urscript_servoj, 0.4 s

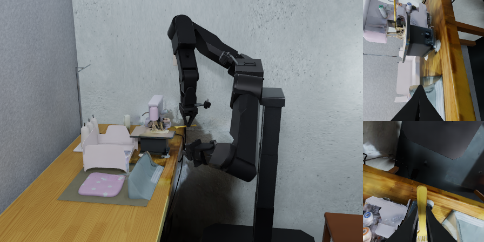R joints 61 179 -54 -124 -6 48 -2, 257 -34 146, 1 -3 -100, -38 92 -3, 11. L joints 7 -67 -68 130 -45 13 -24, 250 151 91, 73 -64 -25, -29 4 -95, 0. Camera 40 1715 805, 13 -93 -34, -99 -14 0
servoj([1.0668, 3.1262, -0.9399, -2.1688, -0.0997, 0.8307, -0.0436]) # right
rq_move(227) # right
servoj([0.1164, -1.1779, -1.1864, 2.2638, -0.7900, 0.2343, -0.4149]) # left
rq_move(255) # left

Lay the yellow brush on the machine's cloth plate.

servoj([1.1786, 3.1132, -1.0189, -1.9471, -0.1533, 0.9481, -0.0617]) # right
rq_move(255) # right
